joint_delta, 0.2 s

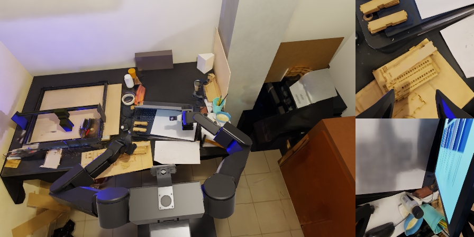R joints -58 30 60 -87 -29 38 77, 541 -141 190, 52 -3 -86, 85 -6 52, 100. L joints 36 -53 -58 111 57 15 -55, 415 210 135, 44 -29 -85, -56 -83 -1, 49. Camera -161 -49 1335, 52 -3 -85, -9 -100 -3

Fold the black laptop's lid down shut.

R530510523466482469511500 L500500500500500499500501
